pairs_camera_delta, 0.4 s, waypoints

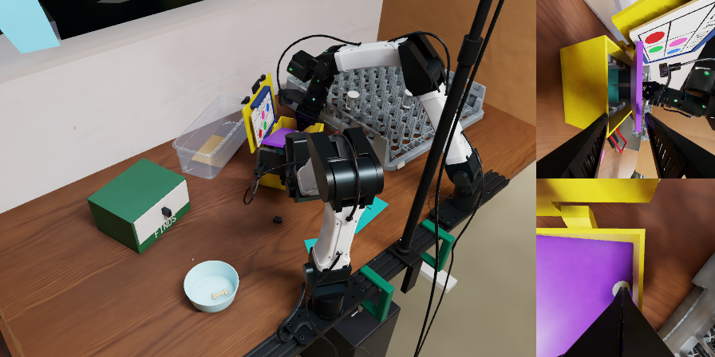R 100 -155 1389, -28 65 70, 33 -62 71, 0. L 65 -58 1207, -4 -32 95, 12 -94 -32, 45. Camera 881, 0 -75 -66

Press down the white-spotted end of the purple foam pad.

R: position x=+1 y=+8 z=+4 rotation rx=-1.0 ry=+0.4 rz=-0.7 | L: position x=-6 y=-27 z=+27 rotation rx=+1.6 ry=-0.7 rz=+0.1 grip=+1
